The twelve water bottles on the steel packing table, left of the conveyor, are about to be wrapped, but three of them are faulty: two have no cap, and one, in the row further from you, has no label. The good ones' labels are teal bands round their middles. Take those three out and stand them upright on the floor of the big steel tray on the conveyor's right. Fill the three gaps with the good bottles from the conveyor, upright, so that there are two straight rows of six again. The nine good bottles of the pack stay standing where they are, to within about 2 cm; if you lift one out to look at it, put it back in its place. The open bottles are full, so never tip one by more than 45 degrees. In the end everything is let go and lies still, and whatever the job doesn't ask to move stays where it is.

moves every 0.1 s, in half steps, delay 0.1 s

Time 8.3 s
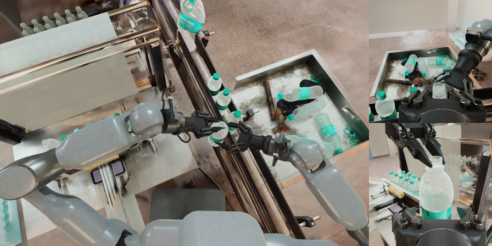C570 R532713318416540536540501592084e646695214 L536689318586548518520500402026e392655268

R491498501500500500460
R497498501500500500460
R498498499502500501460
R498498499502498501460
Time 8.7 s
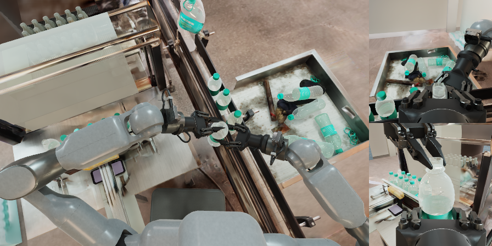C570 R530713319416540536539501592059e646696216 L535689318586548518520500402026e392655268

R498498499500498500460
hold
hold
hold
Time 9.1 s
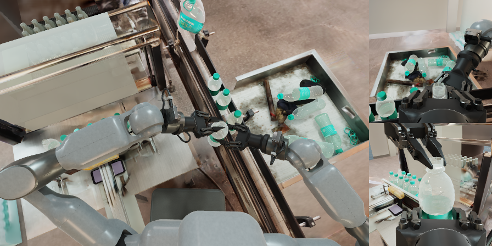C570 R530713319416540536539501592059e646696216 L536689318586548518520500402026e392655267

hold
L501500498498500499530
L501500498498500499530
L498504499500500500526
L497508501499500502508
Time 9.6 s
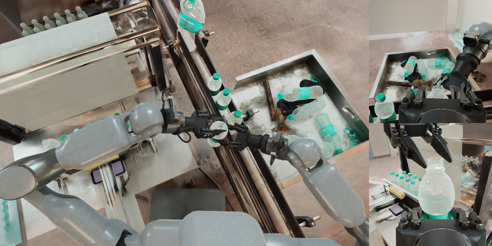C570 R530714318415540535539501592059e646696216 L536688317586547518520500402051e392655267

L497508501
L497506501
hold
hold
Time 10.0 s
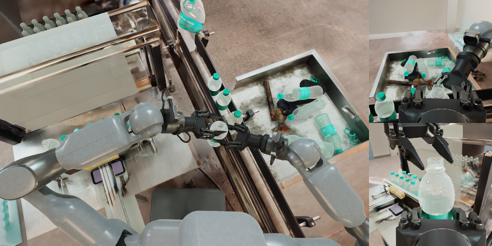C570 R530714318415540535539501592059e646696216 L536688318586548517520500402055e392656267

R514498503
R526498506
R564500512500508500490
R592502513500512500490 Le507468483
R618508512499524497490 Le508462480
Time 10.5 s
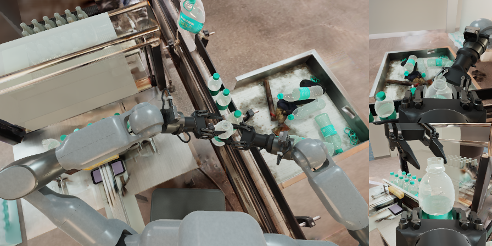C570 R537712319415539536539500592059e646694211 L536689317586548517520499402055e392655267

R626508509498530499490
R629506512498532499490 L504506506
R628506519498534499490 L508512512501496498500
R623504536498534499490 L519530527500494500500e528470507
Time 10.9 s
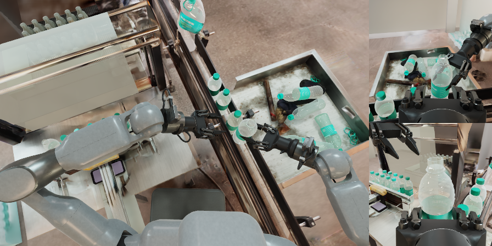C570 R561713322424539552556500583059e644688194 L536689319586548518521500402055e394652267

R620506545498534499490 L528548533500492500500e538468517
R609504561497532501490 L531564551499488502500
R600506568497532501490 L536570555497488501500
R579522566500526500490 L539574559498488499500
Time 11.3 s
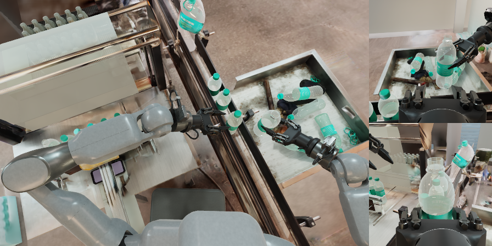C570 R584713332438540568574500567059e642686189 L542699327585548524527500404055e400650272

R558540555500518500490 L537572560500488500500
R535576536497512501490 L530566555499488502500
R520600519497506501490 L528556550500490500500
R506618502 L518538535500492500500
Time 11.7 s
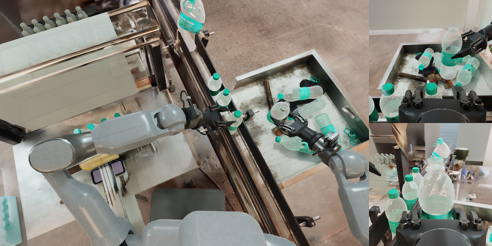C570 R595722343447539576582499558059e643687193 L551713337583548530535499406055e410653282

R503620499 L508528524
R499620497 L501508513
R500618496 L494504509
R498600495 L494500504
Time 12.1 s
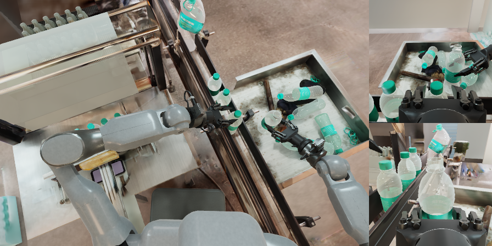C570 R596743343448539576582499557059e644687197 L553717341582548532537499407055e413655286

R498584495 L494500504
R497558497 L496500505
R497544497 L496500505
R498522499
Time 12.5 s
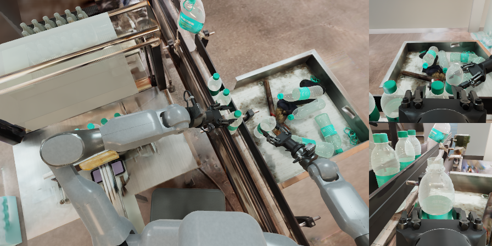C570 R596757343448540575582500557059e645688202 L553718341582548532537499407055e413655286

R499512497
R501504498
hold
hold
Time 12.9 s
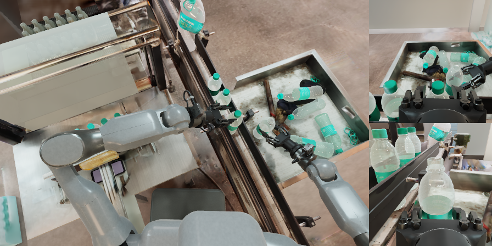C570 R596759343447540575582500557059e645688203 L553717342582548532537499407055e414654285

hold
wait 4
R500500500500502500531 L506506502
R500500500500500500531 L513514505
R499502497500500500527 L523528511500498500494
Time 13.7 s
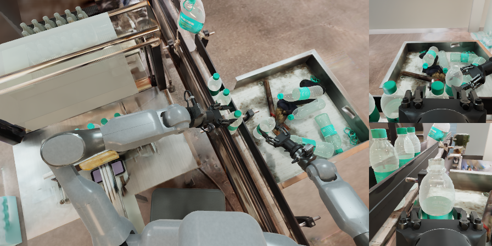C570 R595759343448540575582500557071e645688203 L554718342582548532537499407055e415654286

R503504499498502499509 L533538515500498500494
R501506498 L528534511500500500493
L517524511
L507510509502500501460
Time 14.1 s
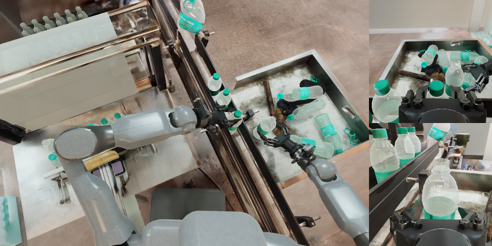C570 R595759343448540575582500557089e645688202 L559724343582548532537499407048e420657290

L502504505499500502460
L499500504500500500465
L500502500500500500471
L500500500500500500471
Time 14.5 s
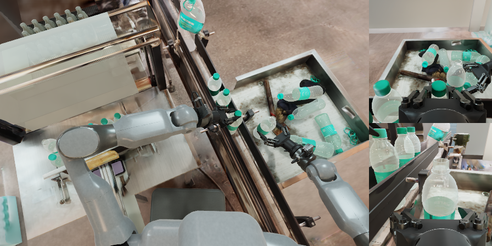C570 R596759343448540575582500557089e645688202 L560725344582548532537499407030e421657291

L500500500500500500471
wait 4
R504488495 L500488500
R506476490 L500474500
R514442480 L500438500
R521416474 L503402503
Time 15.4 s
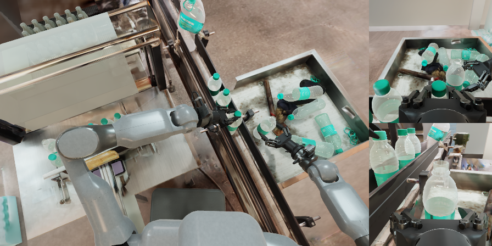C570 R596756341448541575582501557089e645687199 L559724343581550531537499407030e421656290

R524392477 L505368509504498495490
R523380481 L504362510504498495490
R517374485 L503366508504500495490
R515372489 L503374508
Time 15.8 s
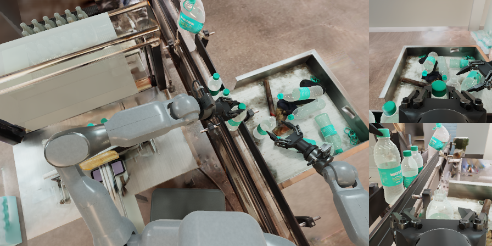C570 R600737336448541575582502557089e642683189 L559703343581550531537499407030e420648284

R494388487504496500500 L484400507
R476404484504490500500 L465420506504502495490
R439436476503482499500 L421452503503504497490
R410454471504476500500 L390468506503506497490
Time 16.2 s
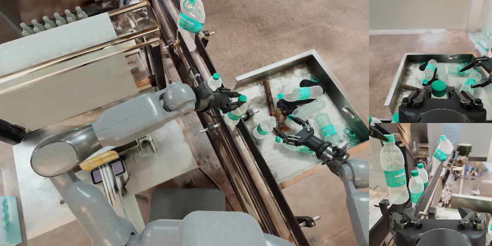C570 R597717332444541572580502560089e640683185 L554687343582549530535499406030e415644278

R390478467503472499500 L369492504501506498490e411512441
R384490467503470499500 L364502500501508498490e415516436
R380496465502468501500 L363504499503508499490
R380496465500468500500 L362502501501508496490
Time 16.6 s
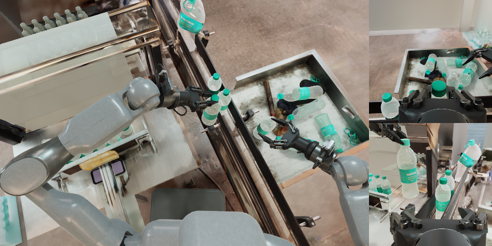C570 R576714325432540561567501574089e641685187 L527688343583550525529499404030e398648267

R380496467500470500500 L363502499501508496490
R378496467502468501500 L361502503501506496490
R388498467502470501500 L360500505501506496490
R396496469502472501500 L360500505501506496490
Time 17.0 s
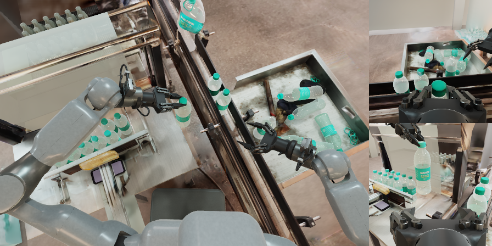C570 R553714318421540546550501586089e644688196 L498691342585549519522499403030e384656256

R425496477502480501500 L360500507503498497490
R448496484502486501500 L360500507503494497490
R476498495 L361500503503488497490
R490496498 L359502504503480497490
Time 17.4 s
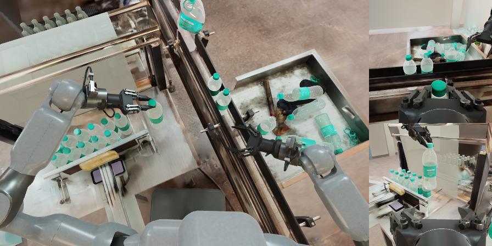C570 R540714314416540536540501592089e646691204 L469694341585549520523499403030e375666245

R497496501 L359502502501474496490
L362504501501470496490
L380520500503474497490
L395534499503478497490
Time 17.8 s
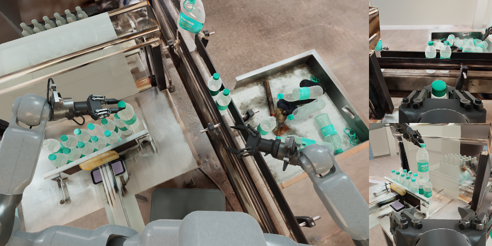C570 R540713314415540536539500592089e646692205 L439699342580549535541499409030e368679231

L434552499501488498490
L463560500501494498490
L488550497
L498534499
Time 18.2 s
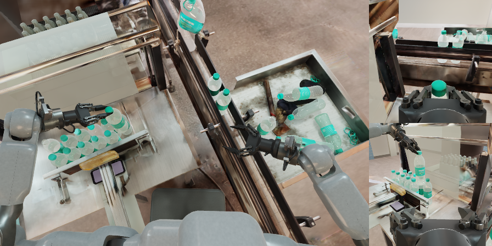C570 R539713314415540536539500592089e646692205 L426711342576549542549499413030e366689224

L506508500
L504496500
L503490499
L502490501
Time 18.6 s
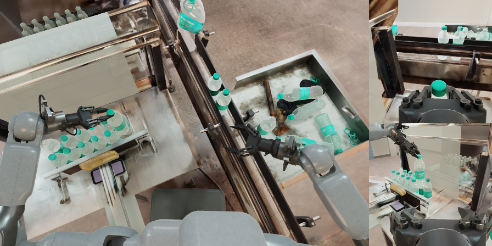C570 R539713314415540536539500592089e646692205 L426715342576549542549499413030e365690224

L502490501
L502490501
L502490501
L502492501
L502496501
hold
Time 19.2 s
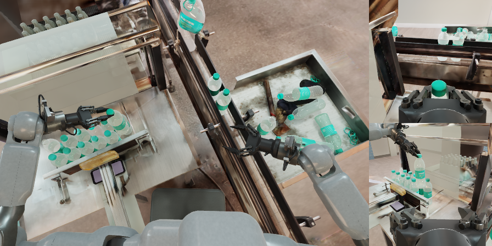C570 R539713314415540536539500592089e646692205 L426714342577548542549499413030e365691223

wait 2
L500508500
L500518500
L500544496
L500564496
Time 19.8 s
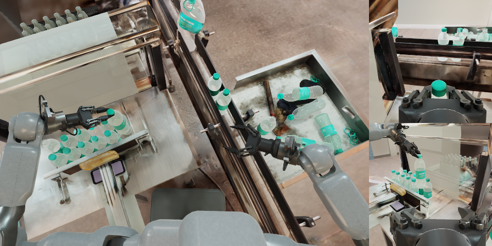C570 R539713314415540536539500592089e646692205 L427715342577548543549500413030e365691223

L500578496
L501580496
L500582496
L500580496
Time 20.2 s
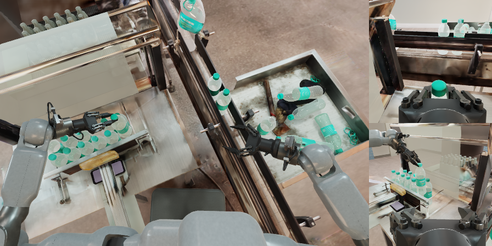C570 R539713314415540536539500592089e646692205 L427729342577548543549500413030e365693222

L499580497
L499580497
L499580497
L500578496
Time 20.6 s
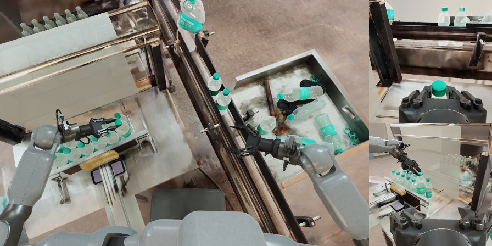C570 R539713314415540536539500592089e646692205 L427744342577547543549500413030e365693223

L498566495
L497554497
L498538499
L499530497
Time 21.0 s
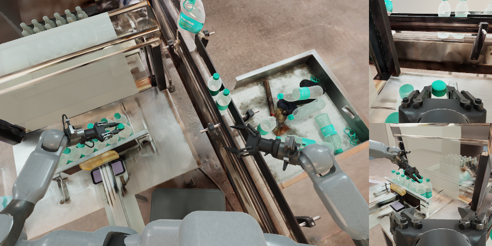C570 R539713314415540536539500592089e646692205 L427755342577548543549500413030e366691226

L499518497
L499510497
L499504497
L499504497
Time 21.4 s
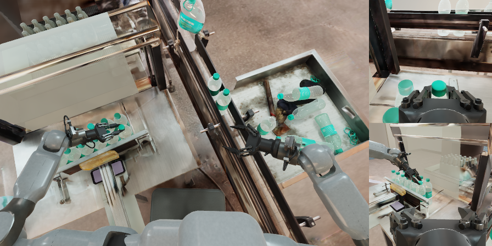C570 R539713314415540536539500592089e646692205 L427758341577548543549499413030e366690227

L499504497
L499504497
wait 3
L501500498500500500521
L501500498500500500521
L500500500500500500517
L500502500500500500505
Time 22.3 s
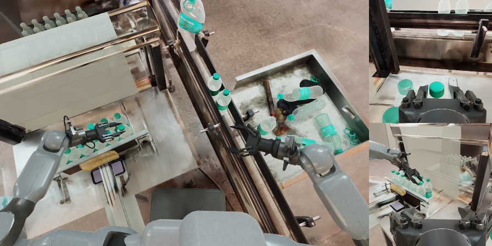C570 R539713314415540536539500592089e646692205 L427758341577548543549500413047e366690227

hold
L498504499
hold
L500490500
L500478500
L496456500500500500505
